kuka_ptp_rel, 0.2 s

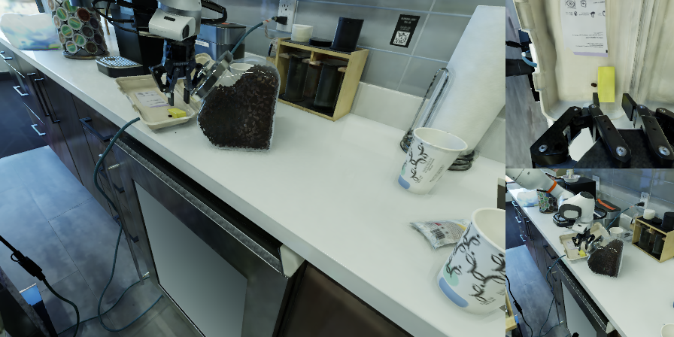R joints -19 16 4 -117 12 132 77, 568 -119 63, 0 18 -98, 98 -17 -3, 40. Camera 204 -677 303, 65 51 -57, 66 -75 8

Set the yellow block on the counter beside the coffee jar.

PTP_REL {A1 -0.02, A2 0.05, A3 0.01, A4 0.10, A5 -0.05, A6 -0.15, A7 -0.13}
GRIP(39.6)
